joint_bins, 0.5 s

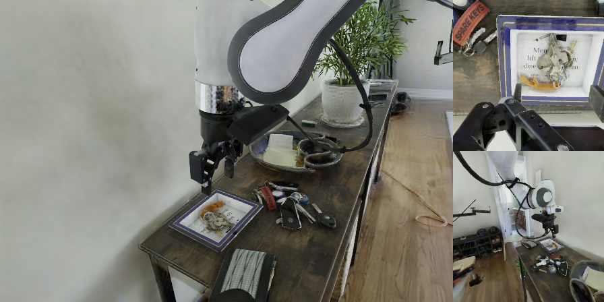R joints -9 30 17 -106 -17 143 20, 673 88 103, 14 0 -99, 4 100 0, 73. Camera 380 452 396, 53 -73 -43, -83 -56 -8

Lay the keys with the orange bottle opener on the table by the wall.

134 146 123 132 119 141 137 210
